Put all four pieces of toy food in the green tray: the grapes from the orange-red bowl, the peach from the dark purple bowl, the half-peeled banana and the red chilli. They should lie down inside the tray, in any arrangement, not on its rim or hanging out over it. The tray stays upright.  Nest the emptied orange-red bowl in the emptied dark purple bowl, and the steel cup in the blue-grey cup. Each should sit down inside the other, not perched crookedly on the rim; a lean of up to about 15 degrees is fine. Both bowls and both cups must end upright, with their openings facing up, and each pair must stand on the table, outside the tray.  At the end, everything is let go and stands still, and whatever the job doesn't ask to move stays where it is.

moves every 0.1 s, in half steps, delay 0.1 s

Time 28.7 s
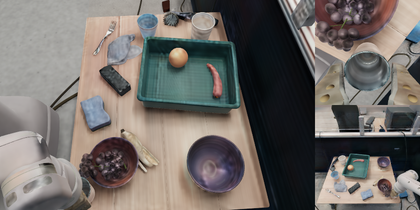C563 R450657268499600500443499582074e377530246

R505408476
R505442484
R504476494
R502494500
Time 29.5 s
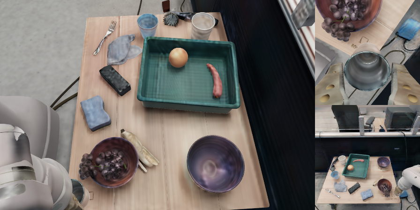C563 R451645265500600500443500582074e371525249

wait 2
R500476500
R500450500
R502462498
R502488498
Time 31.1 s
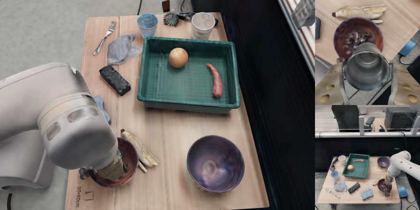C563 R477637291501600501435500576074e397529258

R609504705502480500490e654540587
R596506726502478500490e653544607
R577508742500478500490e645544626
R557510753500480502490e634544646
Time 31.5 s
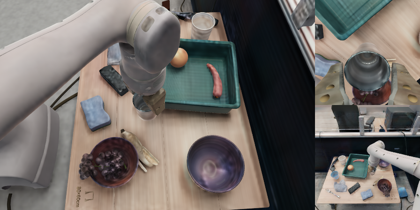C563 R498636333502600502426500567074e424537277

R535510758500480502490e619544659
R513512753500482502490e599544667
R491512742500482502490e579540666
R474512723498484502490e559538661
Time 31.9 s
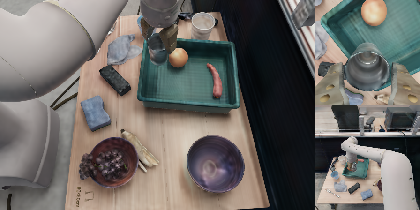C563 R502637382500600502419499559074e444544306

R463512701498486502490e541534652
R456514672498488500490e526528633
R458512638498490500490e515524611
R464510600498492500490e508518584
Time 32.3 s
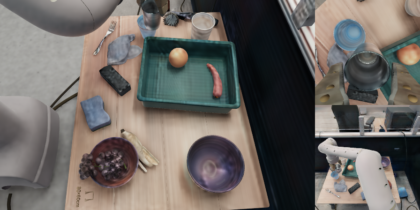C563 R495638417500600501415499552074e451550331

R479508559e504512552
R493506524e501506524
R500504504
hold
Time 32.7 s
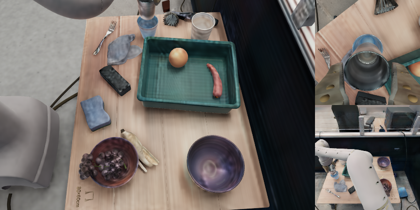C563 R492639424500600501414500551074e452552339

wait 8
R500528500
R500552500
R498556498
R500532496
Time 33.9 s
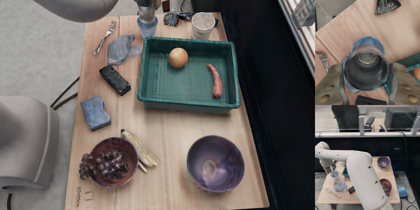C563 R492647425500600500414500551074e453554340

R502524496e500496508
R502526498e500494510
R502522500
R500516502
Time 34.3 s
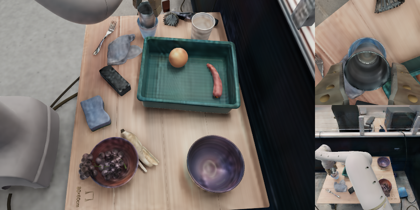C563 R492652424500600500414500551074e453555341

R500516500
R500514500
R500512500
R500512500
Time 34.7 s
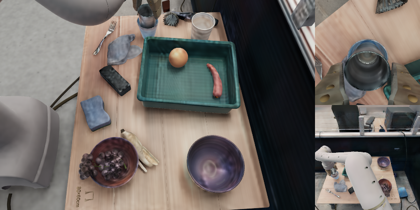C563 R492655424500600500414500551074e454556341

R500512500
R502512498
R502508498e498494508
Re498492508
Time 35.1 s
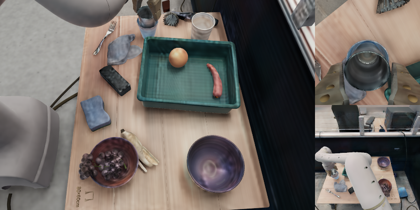C563 R492657424500600500414500551074e454556342

R500494502
R500494502
R500494502
R500496502
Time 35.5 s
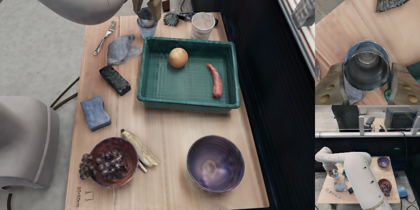C563 R492657424500600500414500551074e454556342

hold
hold
hold
R500498500500500502526
R500496500500500502526
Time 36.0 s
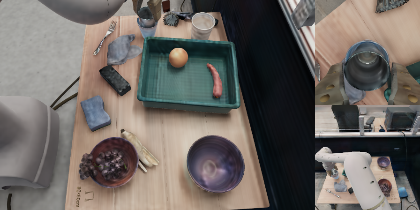C563 R492657424500600500414500551077e454555342

R502496500500500500522
R500498500498500500505
R500484498
R500472496
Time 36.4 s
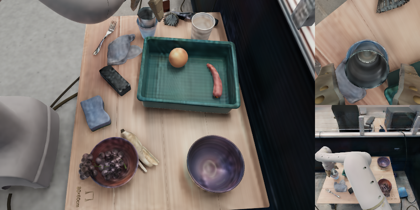C563 R491655424499600499414500551099e453554341

R497456480500508500500
R492450464500516500500
R483438431500524500500
R476430411500528500500
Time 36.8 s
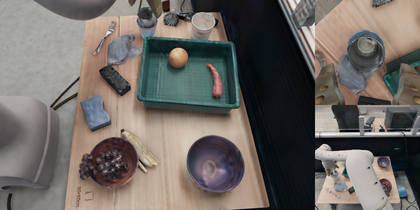C563 R489646418499600499419500559099e451549336

R491454438500518498500
R501482476
hold
hold
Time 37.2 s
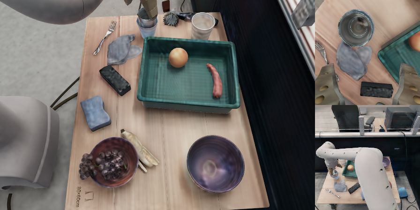C563 R487640410500600500424500565099e448543327

hold
R503502488e500500490
R510508460500506500500e497498468
R518514419500512500500e491494438
R521516377500518500500e482488407
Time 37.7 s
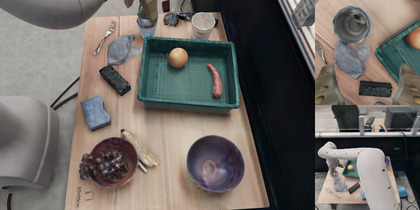C563 R489642403500600500427500568099e446542320

R521520343500522500500e469484383
R512524312500526500500e454482364
R499526294500530498500e438480353
R482526279500532498500e421478348
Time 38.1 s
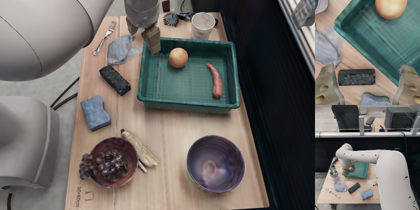C563 R490647369500600500439500579099e438539297

R462528274500532500500e402476352
R442528275500534500500e390476361
R421526286498534500500e377476374
R407524302498534500500e371476390
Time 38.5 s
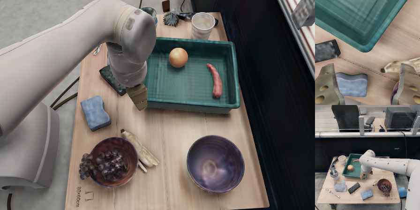C563 R479653326501600500458500591099e418535270

R400522325500532502500e372478408
R397520347500528502500e377480427
R401518378500524500500e386482445
R412514404500520500500e404484460
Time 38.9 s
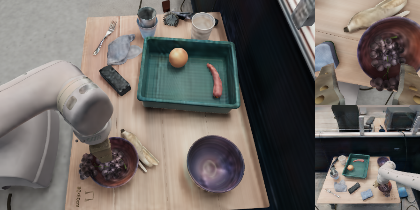C563 R459658296500600501476500597099e396531255

R431508431500516502500e427488475
R458504460498510502500e457494486
R485502485e482498495
R496500496
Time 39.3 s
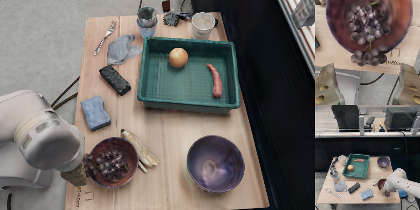C563 R450659287500600500483500599099e385529250

hold
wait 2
R500524498e510512492
R500566498e535538484
R496582504e543546482
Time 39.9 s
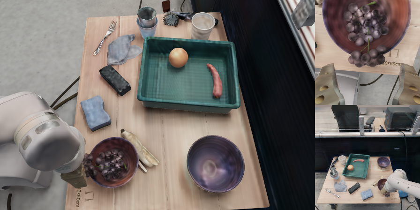C563 R451664286501600499483501599099e386531249

R492550506e527528489
R496516504
R500504502
R500504502
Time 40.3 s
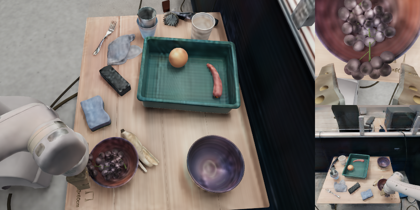C563 R450670286500600499483500599099e390535248

R500504502
hold
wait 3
R500500500500500500460
R500500500500500500460
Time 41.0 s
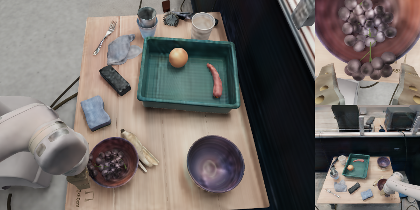C563 R450670287499600500483500599086e390535248

R500500500500500500460
R500500500500500500460
R500500500500500500460
R500500500500500500460
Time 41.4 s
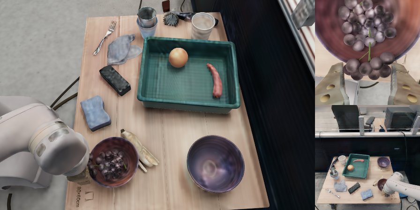C563 R450670287499600500483500599072e390535248

R500500500500500500460
R500474500
R500448500
R510430502500496496490
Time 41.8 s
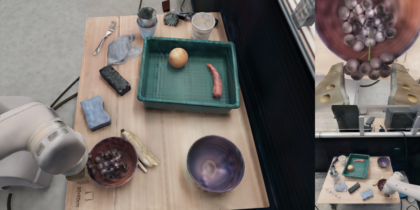C563 R449666287498600500483500599072e389533248

R518428507502492496490
R531430519502486496490
R545434528502482494490
R531458523502488496490
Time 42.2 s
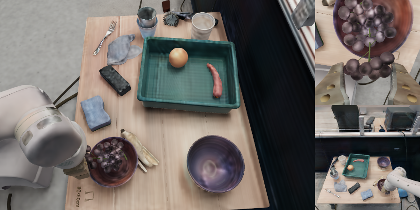C563 R454653290501600501473499596072e384529251

R512482511
R502494502
R502494502
R502494502
R502496502
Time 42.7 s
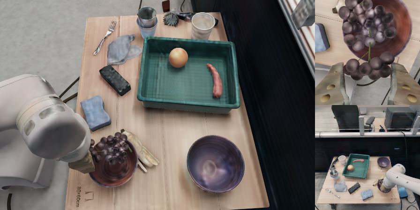C563 R455651291501600502472499596072e385528252

hold
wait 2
R514498505500496498490e510502502
R547496522502486496490e534512505
R590494546504472494490e568526511
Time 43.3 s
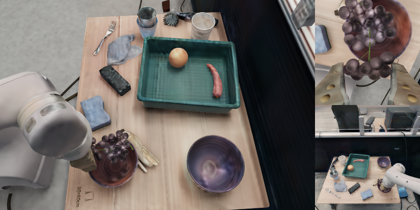C563 R460650293503600502467499595072e389529253

R625494572504460492490e601540520
R648496593506452490490e623550535
R661500613506448490490e636556552
R661504625504446490490e641562568
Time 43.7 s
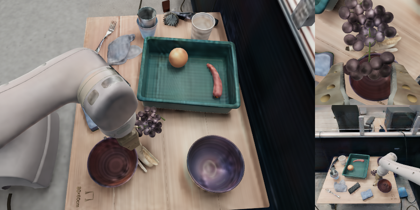C563 R489647309509599508438499578072e409537260

R652508637502444490490e639564582
R636514636500448490490e626562592
R614518629498452490490e608558595
R591518612498460492490e586550586
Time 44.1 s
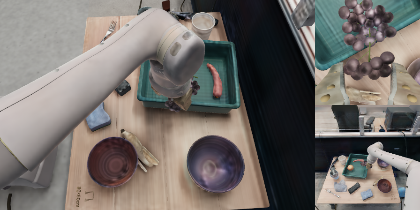C563 R518647335513598513413505548072e432548275

R564516589498470496490e563540571
R536514554498482498490e538526546
R513512521498494500490e515512519
R504510500
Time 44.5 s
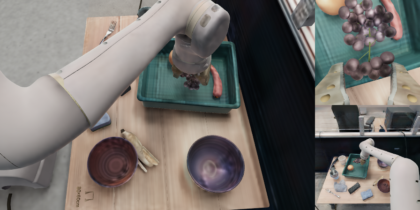C563 R526648348513598514407508535072e442553285

R502508496
R500506496
R500506496
R500506496
R500506496
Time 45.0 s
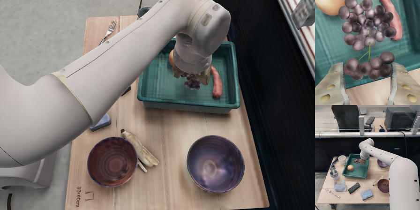C563 R527649348513598514407508535072e443554286

hold
hold
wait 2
R512548509e516528509
R531640523e547582528
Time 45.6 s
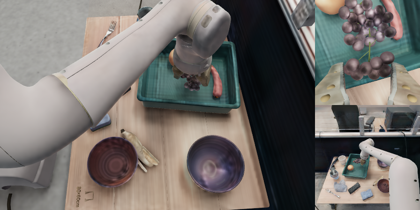C563 R528651348514598513407509536072e445558287

R527672529e554600536
R503606520e531560521
R500526508
R504496502
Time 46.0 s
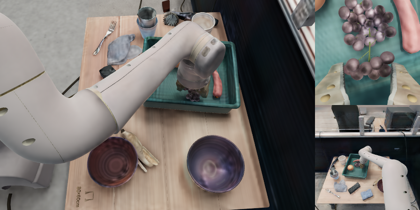C563 R531673351513598513407508536072e450568291

hold
hold
hold
R502496502502498498520
R502494502502500498520
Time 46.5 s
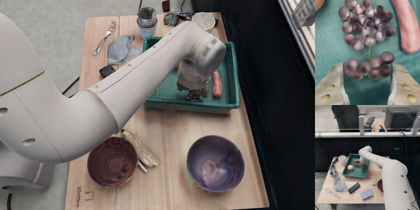C563 R532673352513598514407508535074e450568291

R500494498500500500516
R498496498
R496484498
R496470498
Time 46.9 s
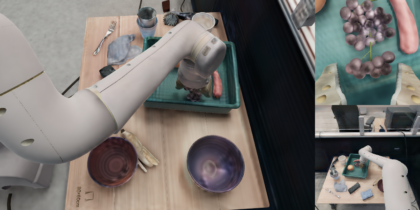C563 R532671351514598514407508535090e449567290

R483456487498496498500
R469450475498490496500
R448436454496484494500
R433428439494482494500
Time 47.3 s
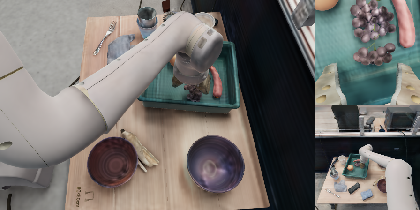C563 R525662348514598513405510528090e443559285

R427422431494480492500
R427424431494480492500
R456454456496490496500
R487482481
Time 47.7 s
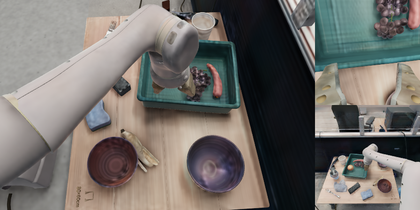C563 R513649336518598511403516516090e432548275

hold
hold
hold
hold
hold
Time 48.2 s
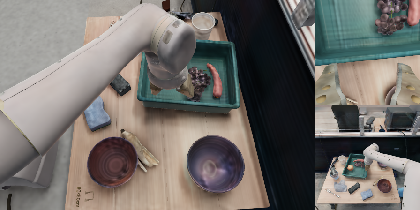C563 R512649336517598511402515516090e429546272

hold
R494500490500498498500e492496492
R476504461498494496500e471488473
R451508424496490494500e440478447
R423512390494486492500e411470428
R398516371492482490500e385462419
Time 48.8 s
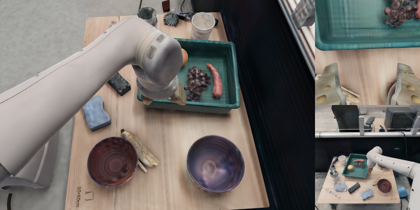C563 R502651324520597511402519506090e419542264

R374518362490478490500e365458420
R356520366488478491500e353456429
R345522375488480493500e350456445
R344522395490480496500e356458462
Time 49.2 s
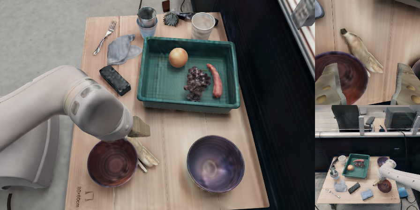C563 R474657300524597508404525487090e394535251

R359520418492484496500e375464476
R389516439492488498500e402474488
R430508463494492500500e440484495
R475500487e474492499
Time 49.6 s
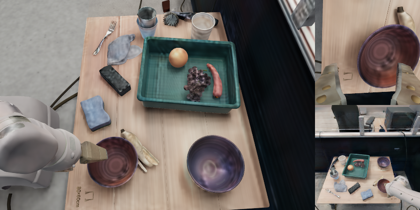C563 R450660287524597506406525476090e375529247

R498498498
hold
hold
hold
R506514500500500498460
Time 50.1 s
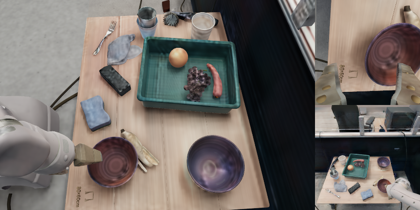C563 R450660287524597506406525476090e373529247

R508528500500500498460
R504534504502500502460
R502530504502500502475
R504524502500502502487
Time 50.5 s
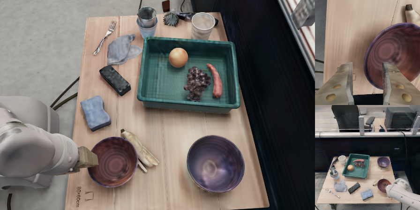C563 R451665287526596506407526476036e376532246

R504520502
R504516502
R502514500
R502514500
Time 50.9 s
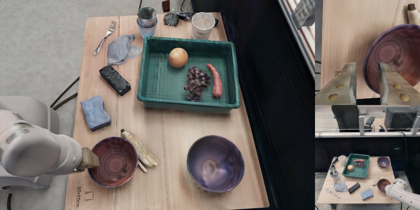C563 R452667288525597506406526476033e378534245

R502514500
R502514500
R502510500
R500504500
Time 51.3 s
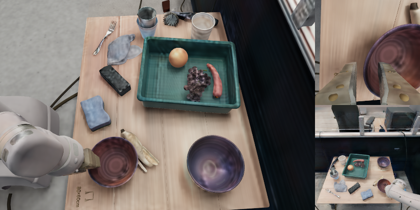C563 R452669288525597506406526476033e380535244

hold
hold
R500502498500500500467
R500502500502500500467
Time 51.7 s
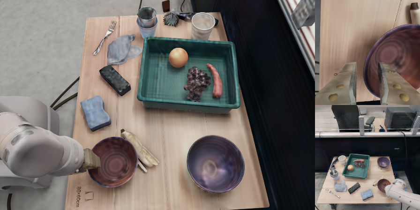C563 R452669287525597506406525476019e380535244

R500502500502500500481
R498502500500500500491
R498502500500500500492
R498502500500500500492
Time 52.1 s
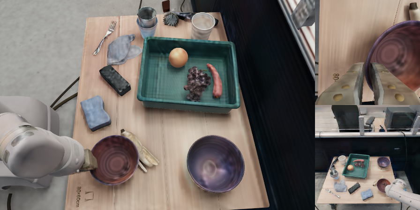C563 R453669288525597506406526476009e379535244

R498480500
R498460500
R510448498
R522446497
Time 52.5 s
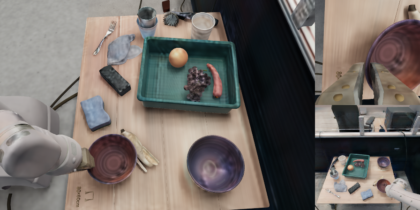C563 R452665288524597506406525476009e378532246

R546440498
R564432497
R582430500
R590432498
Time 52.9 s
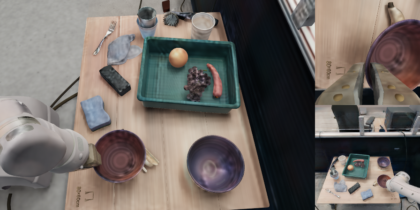C563 R462653287524597506406525476009e378529248

R594432500
R592432500
R592434500
R594434500
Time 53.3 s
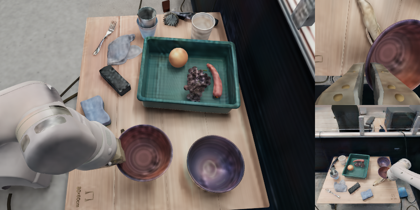C563 R480640285524597506406525476009e384529250

R558462505
R522488507
hold
R502496502
